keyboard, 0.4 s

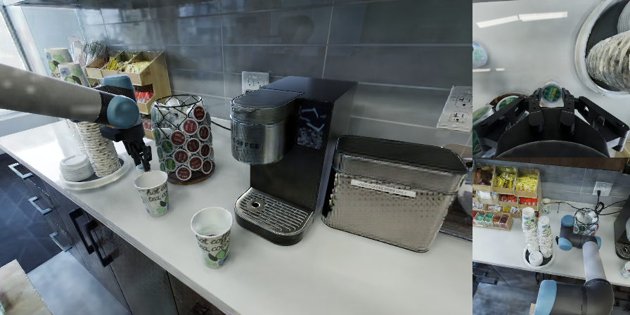R -348 404 707, 2 100 2, -80 0 60, 44. Camera 457, -2 48 88, 100 3 0

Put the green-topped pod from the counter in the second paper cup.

> a1 r17 x24
